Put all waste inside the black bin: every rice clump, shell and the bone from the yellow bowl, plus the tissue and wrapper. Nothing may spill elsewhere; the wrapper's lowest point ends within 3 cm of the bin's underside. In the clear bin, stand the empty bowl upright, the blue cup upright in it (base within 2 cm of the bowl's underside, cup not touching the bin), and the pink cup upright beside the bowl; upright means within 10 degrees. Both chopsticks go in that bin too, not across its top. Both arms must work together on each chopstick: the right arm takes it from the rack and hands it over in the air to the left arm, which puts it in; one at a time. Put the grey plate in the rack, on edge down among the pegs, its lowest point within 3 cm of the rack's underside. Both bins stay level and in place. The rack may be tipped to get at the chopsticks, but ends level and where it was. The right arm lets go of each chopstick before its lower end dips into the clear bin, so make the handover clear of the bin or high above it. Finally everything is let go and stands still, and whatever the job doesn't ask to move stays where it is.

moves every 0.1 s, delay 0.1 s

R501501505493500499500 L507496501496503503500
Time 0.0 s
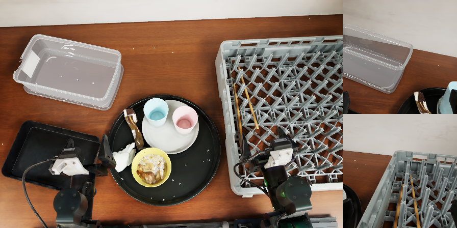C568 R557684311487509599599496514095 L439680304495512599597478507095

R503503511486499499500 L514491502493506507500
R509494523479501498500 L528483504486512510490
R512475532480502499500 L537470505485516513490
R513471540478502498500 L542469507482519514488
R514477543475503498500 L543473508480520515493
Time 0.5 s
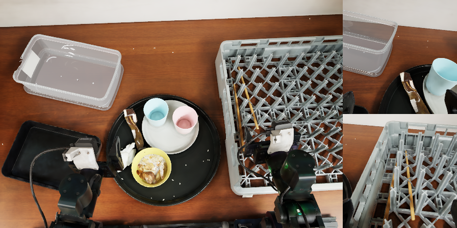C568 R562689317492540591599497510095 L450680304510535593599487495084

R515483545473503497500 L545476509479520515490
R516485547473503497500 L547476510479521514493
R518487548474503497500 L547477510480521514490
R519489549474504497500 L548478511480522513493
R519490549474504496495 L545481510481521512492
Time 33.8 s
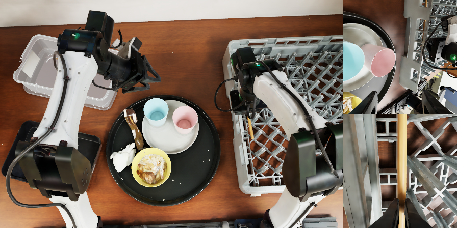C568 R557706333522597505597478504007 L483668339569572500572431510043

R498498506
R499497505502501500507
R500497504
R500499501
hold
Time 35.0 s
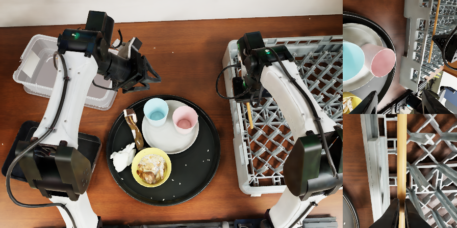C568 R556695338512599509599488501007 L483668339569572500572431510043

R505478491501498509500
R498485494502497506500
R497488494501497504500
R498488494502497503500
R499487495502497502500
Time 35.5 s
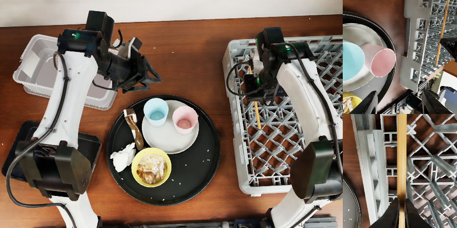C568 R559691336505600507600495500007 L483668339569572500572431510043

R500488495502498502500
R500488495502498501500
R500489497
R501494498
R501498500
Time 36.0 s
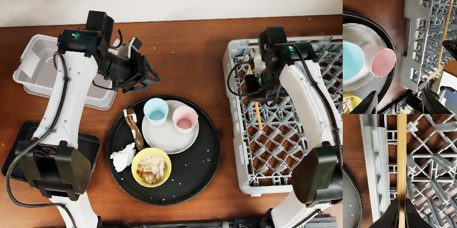C568 R558688335504600509600496502007 L483668339569572500572431510043

hold
hold
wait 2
R479498496499502509500
R458495492498503519500
R436490486497504527500
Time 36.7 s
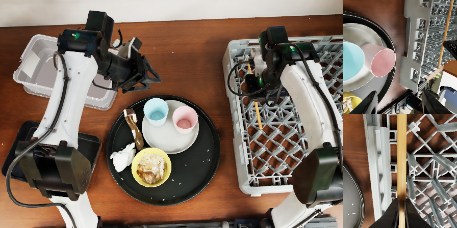C568 R557687335500600509600500502007 L483668339569572500572431510043

R419486480496503531500
R410486473494503533500
R409489470492504534500
R413495468489504533500
R416497468488504531500
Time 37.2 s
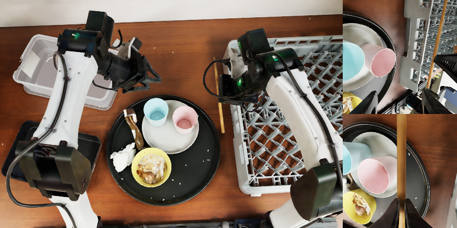C568 R530681330467594510594533501007 L483668339569572500572431510043

R427499473490503526500
R437500476492502522500
R455499485495502517500
R469499492498501513500
R483502493497501507500
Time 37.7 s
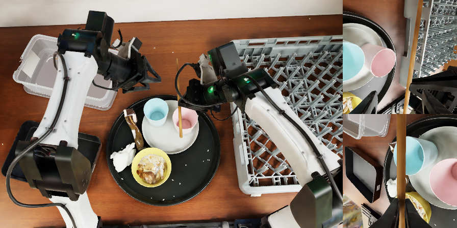C568 R502677326438577511578563501007 L483668339569572500572431510043

R491506490495500503500
R494509489495500501500
R494509490496499501500
R494510490496499500500
R494509490497499500500
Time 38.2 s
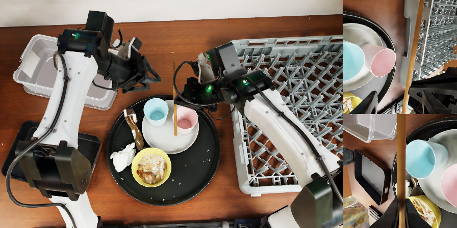C568 R499676327433573513574567499007 L483668339569572500572431510043

R496508492
R498504496
R500501498
hold
hold
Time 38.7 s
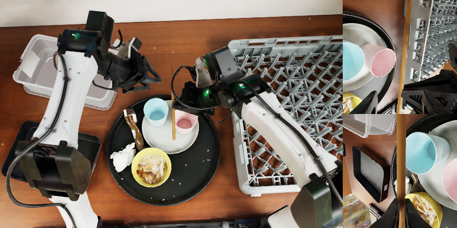C568 R498678324433574510574567497007 L483668339569572500572431510043

hold
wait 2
L518517493499504502500
L536535486498507503500
L542537490501507502500
L537528498504504501500
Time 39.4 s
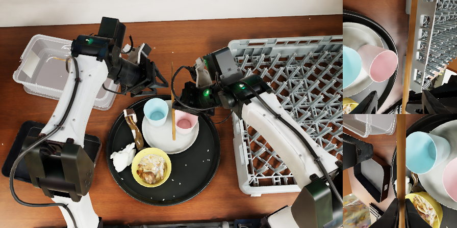C568 R498678324433574510574567498007 L490676338568573496573432506043

L519510507506500500500
L507501510506498500500
L502497507504498500500
L500497504
L500497501501499500460
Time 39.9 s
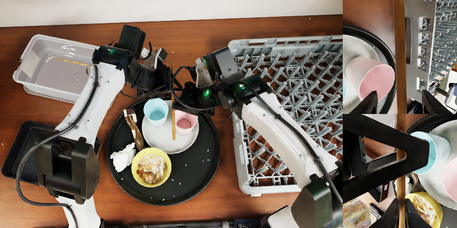C568 R498678324433574510574567498007 L497681340569573499573431500043

L500497501502500500460
L500497501502500500480
L500497501502500500494
L500496501502500500495
L500496501502500500495
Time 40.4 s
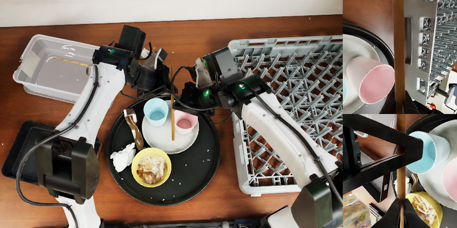C568 R498678324433574510574567498005 L497681340569573499573431501006

L500496501
L500496501
L500496501
L500496500
L500496500
L500496499
L500496499
L500496499
L500496499
L500497499
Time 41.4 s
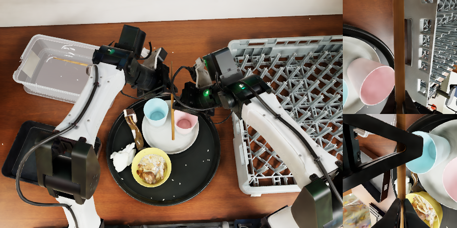C568 R498678324433574510574567498004 L497681340568573500573432500006

L501497499
L501498499
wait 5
R500500501500500500520
R500500501500500500520
R500500501500500500511
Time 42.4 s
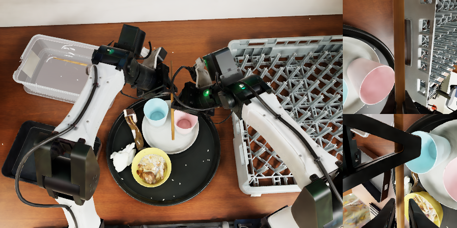C568 R498678324433574510574567498019 L497680340568573501573432500006

L501502500
L501503500
L500503500
R509490504504498500500 L500503500
R518479507508497499500 L500503500
R542475516511498493500 L499504501498499501495
R563474526514499487500 L499504502498498501495
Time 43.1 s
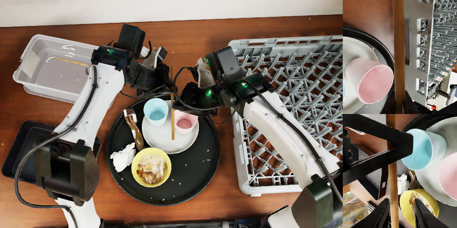C568 R501677324435575509575566498024 L497680340569573501573431499006

R579490528512499479500 L484507508496491503495
R585507526509498473500 L468510514494483505495
R587522523505497469500 L446513525493473507495
R589531524502497466500 L426513535493464508495
R589532522500496466506 L416508540494459509495
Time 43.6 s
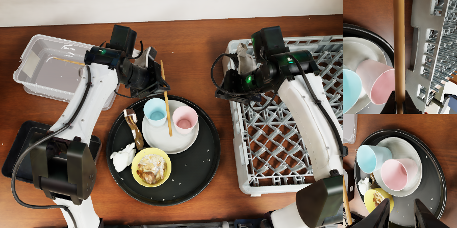C568 R532675331456589514590544499024 L489683344566574507573433515006

R590530521499496466506 L414506540494457509495
R585527520499496469505 L414506540494456509495
R581525518498497471500 L413507540494456509495
R566521515498498477500 L411506542494455509495
R553518514499498481500 L410506547495455509495
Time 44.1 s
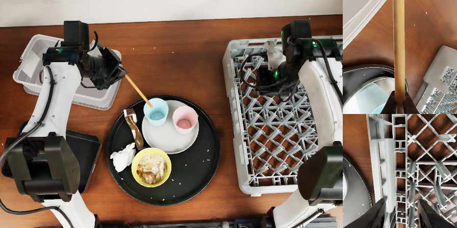C568 R563685339490599513599511500032 L458685357549581532560442555006

R533511511500498488500 L409510549495455509495
R520507508500498492500 L409514547494455508495
R513504505499499495500 L413513546495459507495
R510503505499500496500 L417512543496463506495
R509504504499501497500 L428522533496473505495
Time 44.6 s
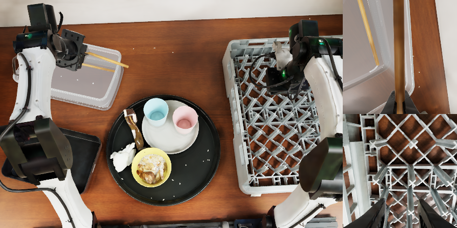C568 R572687341499599513600501502032 L428685374523585547529448580006

R509505503499501497500 L437533522495482504495
R507504502 L456562503490489502495
R505502501 L472585490487493501495
R502500501 L483589491490495501495
L487587493492496502495
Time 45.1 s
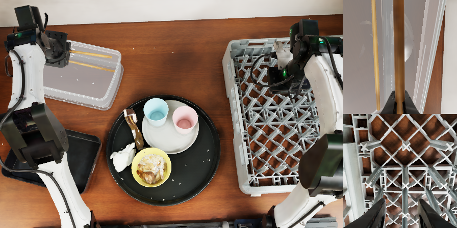C568 R574689342502599512600498502032 L413700381515587546515452586006

L486566498496496503495
L485547500498496503495
L485529500499496503495
L486522499498496503495
L486521496496496503495
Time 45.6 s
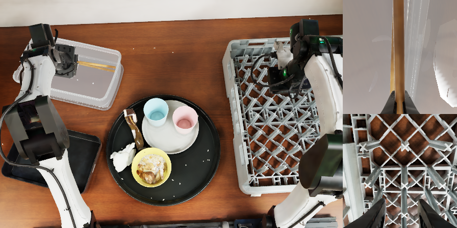C568 R574689342502599512600498502032 L413715382514587548515450585006

L487521495496496503495
L487521495496496503514
L487521495496496502513
L487521494495496502509
L487522494495496502500
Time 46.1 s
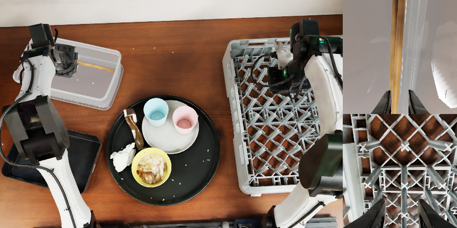C568 R574689342502599512600498502032 L413716383514586548515450585017

L488519495496496502500
L491511496498497502500
L494505497
L497505497
L497505496
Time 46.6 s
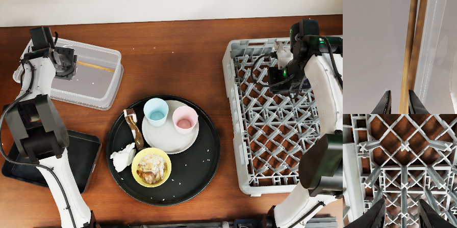C568 R574689342502599512600498502032 L410719382511588547514452586017

L497505496
L498505496
L498504497
L498504497
L498504497
R502526491496500500500 L496490495499500501500
R503552482492499501500 L495475493500500501500
R503563480491499501500 L492448490503500501500
R502556487495499500500 L491419491506501502500
R500534498499499500500 L492392493511502503500
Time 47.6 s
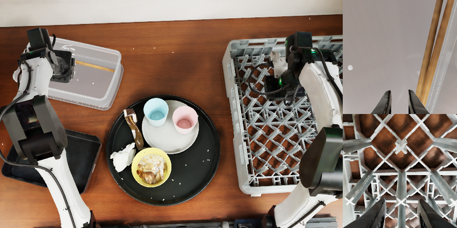C568 R575701342502599512600497502032 L408719376511591540511459590017

R500521497499499500500 L493369500516504505500
R500513495 L503369488516508508500
R499511491497500500500 L513382471514512509500
R494511489496500500500 L531416447509518511500
R490511489496500500500 L545449429505522512500
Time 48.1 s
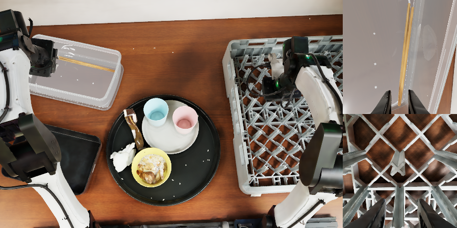C568 R575705344503599516600497502032 L407687365508591541516459590017

R486510489496501500500 L552469428506524514506
R481510489496501501500 L555472438511527516506
R478509489496500501500 L555470444514527518506
R479509489496500500500 L553469444515527519500
R480508489496500500500 L550470444515525519500
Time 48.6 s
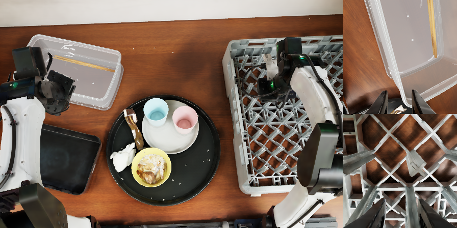C568 R572706344503599515600497501032 L425682334502591542546462580024

R477508488496500501500 L547472444515524519500
R473508488497499502500 L545473445515521519505
R469508488497498504500 L543474445516519519505
R469508488496498505500 L543475444516516517505
R469507488496497507500 L543475443517512514500
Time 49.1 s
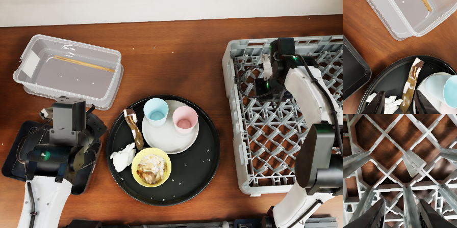C568 R571706344510598515600490499033 L444676309495584554576468556030

R472507488496497508500 L552482441515517509505
R474507488496497508500 L560489438512521505500
R475507488496497508500 L535519450506516506500
R475507488496497508500 L509543465502507507500
R476506489497497507500 L496544483502499503500
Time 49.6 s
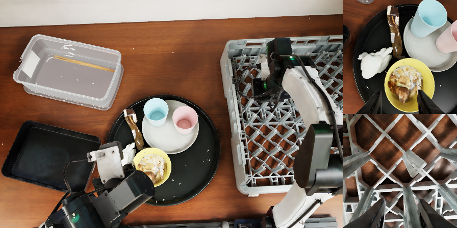C568 R570706344510598515600490499033 L465680284501579561596482522035

R477506489497497507500 L503530495504498495500
R480505490497498507500 L508509501505498491500
R484503492498499506500 L506499499503500493500
R488501494499499505500 L507492499503501494500
R492500496499499504500 L508491499502502494500
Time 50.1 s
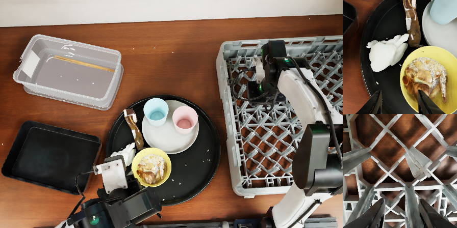C568 R566708342506599513600494501033 L464693282495578562596486525035

R495499498 L508492499502502494500
R496498498 L508492499501503494500
R496498499 L507493499501502495500
R496498499 L505495499500502497500
R496498499 L504496499
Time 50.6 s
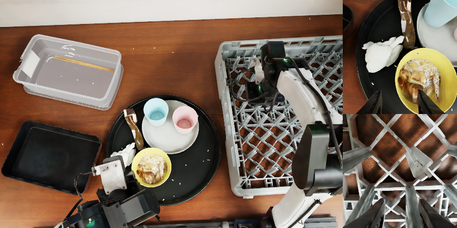C568 R565708341505599512600495501033 L464691282499577564595482524035

R496498499 L503497499
R496498499 L503497499
R496498499 L503497500
R496498499 L503497500
R496498499 L502497500
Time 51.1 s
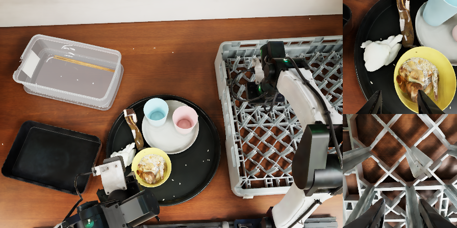C568 R565708341505599512600495501033 L465691281500577564595481524035

R496498499 L502497501
R496498499 L501499501
R496498499
R496498499
R496498499
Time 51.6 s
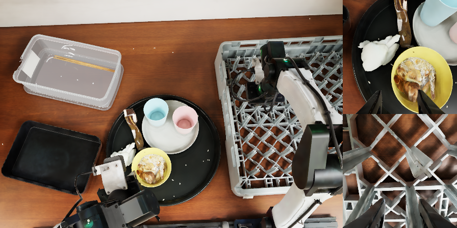C568 R565708341505599512600495501033 L465690281501577564595480523035

R506477506503500502500 L492532499496502506500
R516457512506500502500 L484564497493504512500
R516440514507500502500 L479578503492502513500
R516430518510500500500 L482571510493500510500
R517442510507500497500 L495542515498500503500
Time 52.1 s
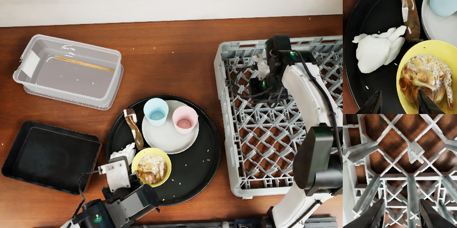C568 R564700340500600509600500501033 L465704285501577563595480523035

R519459502504500495500 L501525512500502501500
R521477501503500494500 L499515504
R522484505504501493500 L493515497498501503500
R523485508505501493500 L489516494496500504500
R523485508505501492500 L490515494497500504500
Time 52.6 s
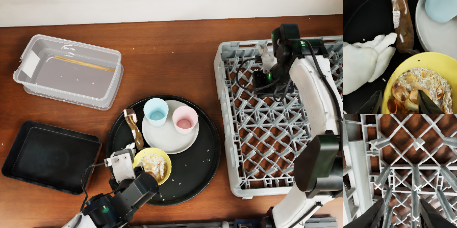C568 R563691339496600508600504503033 L468709291504575566595476522035

R523485509505501492500 L490514494497499504500
R523486509505501492500 L490514494497499504500
R521489507504501493500 L492511495497499503500
R518494503503502494500 L494507497
R512496501502501495500 L497504498
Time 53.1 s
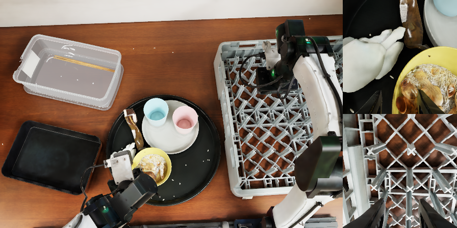C568 R566688341498599511600501503033 L466712290502577564595479522035

R506497499501501497500 L498502499
R502498499 L499501499
hold
hold
hold
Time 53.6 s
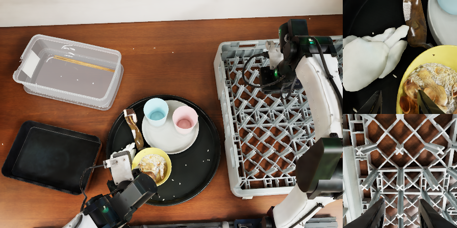C568 R568688341502599513600497502033 L466712289501577564595480523035

hold
L500500500500500500465
L500500500500500500465
L500500500500500500488
hold
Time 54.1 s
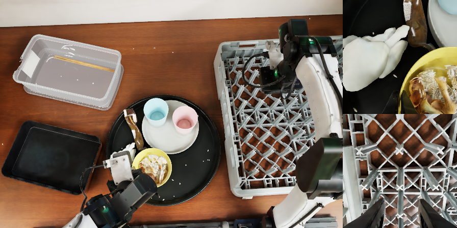C568 R568687341502599513600497502033 L466712289501577564595480523004

hold
hold
hold
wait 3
L506484502501502498497
L512467505503503495497
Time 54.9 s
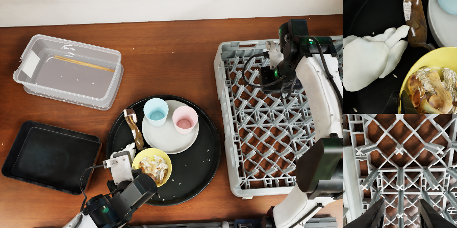C568 R568687341502599513600497502033 L466712289501577563595480523004

L518445502500513494497
L527424502500523490497
L500430507503526489497
L469450509505528492497
L437471512510524501497
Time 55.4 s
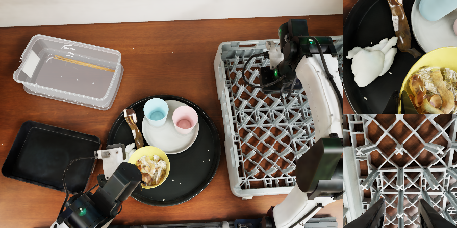C568 R568687341502599513600497502033 L464698289510581558597478514004

L431474518515525505497
L430476520516528507497
L424477521515528508497
L421477524515530508497
L418477526516531510497
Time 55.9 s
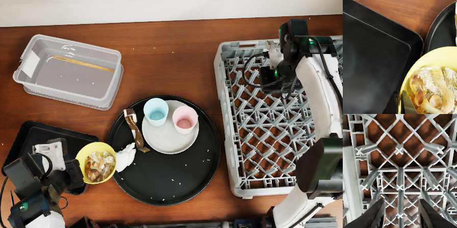C568 R568687341502599513600497502033 L424697291511583555596477516004

L419479527516530511497
L417481526515527512497
L413484524513524512497
L410488522511521512497
L410489518506518514497
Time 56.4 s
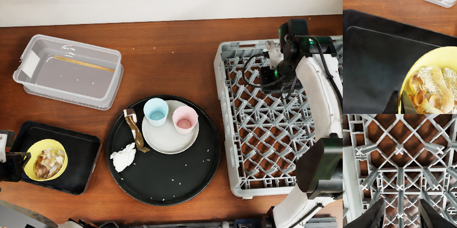C568 R568687341502599513600497502033 L389697298526580554597476490004

L412490514501515515497
L449484504494511520497
L483481495489508525497
L503474495488506532497
L507465500490505540497
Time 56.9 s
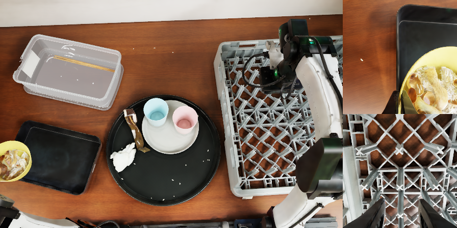C568 R568687341502599513600497502033 L367696299519588543597491476004

L507466503492503541497
L506473501492500538497
L505482499491498534497
L505485498491497533497
L506485498492496533497
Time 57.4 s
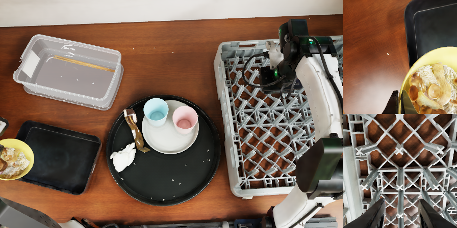C568 R568687341502599513600497502033 L373686302476591534587536467004

L507484498493496533497
L508484497493496533497
L508484497493495534497
L509485497493495534497
L510484496493495535497
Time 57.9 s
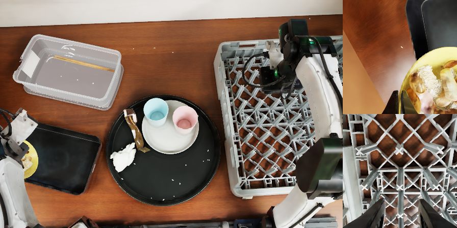C568 R568687341502599513600497502033 L381685304443577528565563458004

L511484496494495535497
L512483496494495535497
L513484496493495535497
L514484495492496535497
L516487496491497534497
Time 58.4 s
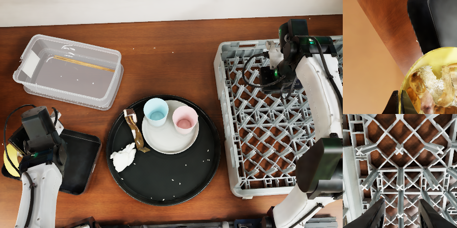C568 R568687341502599513600497502033 L391686307418551525535580451004

L518493497488498532497
L516496499490498526497
L514495500494498521497
L507488501501497515497
L503486501505497509497
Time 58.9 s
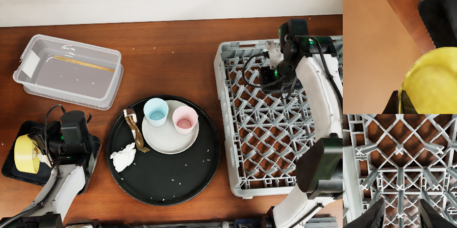C568 R568687341502599513600497502033 L400686311407524527506584446004

L500488499503497506497
L501492499502497504497
L501495498501498503497
L502495499
L502495499
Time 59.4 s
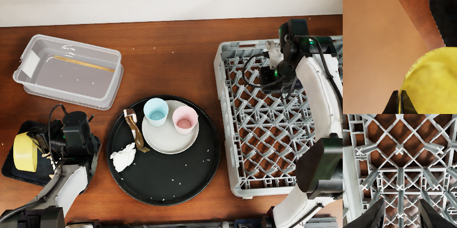C568 R568687341502599513600497502033 L400684311405518526502585448004

L502494499
L501495499
L500497500
L500497500
hold
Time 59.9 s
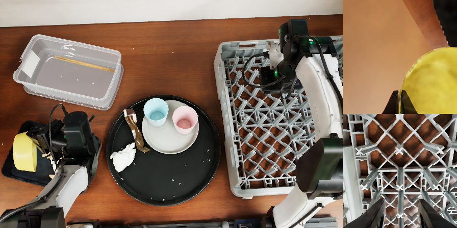C568 R568687341502599513600497502033 L400683311405516526501586449004

hold
hold
L498494511509505490497
L496488523518510480497
L486472525525510470497
L476458525528507464497
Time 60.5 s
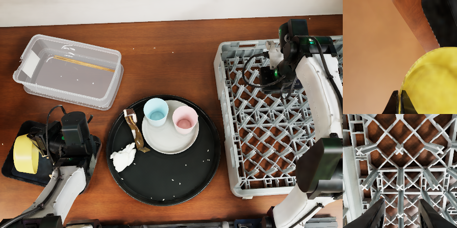C568 R568687341502599513600497502033 L400685310407523527505584446004

L476460521524505460497
L482466524522505457497
L490473530520506456497
L495477536520506455497
L498481540519506455497
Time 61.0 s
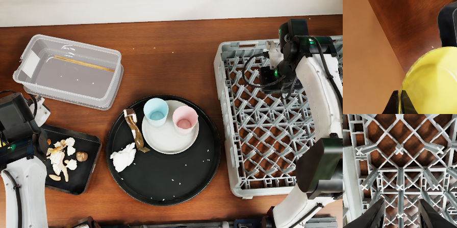C568 R568687341502599513600497502033 L386672312429563531550577461004

L500480539519505455497
L511480548518507456497
L521481557517509456497
L538486569515513456497
L549489574514515456497
